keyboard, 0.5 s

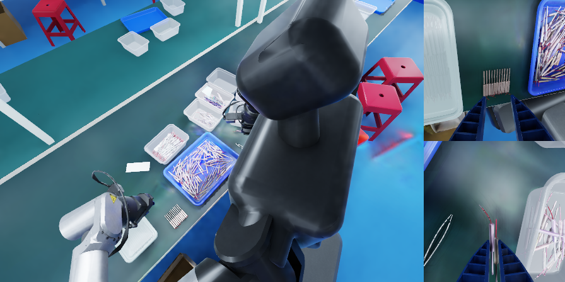R 160 865 565, -9 98 16, 10 -15 98, 10. L -225 766 160, 20 94 26, 59 -33 74, 29. Camera 917, 0 86 50, 100 0 0

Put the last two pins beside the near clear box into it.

R> d1 r67 w29 k6 j1 x10
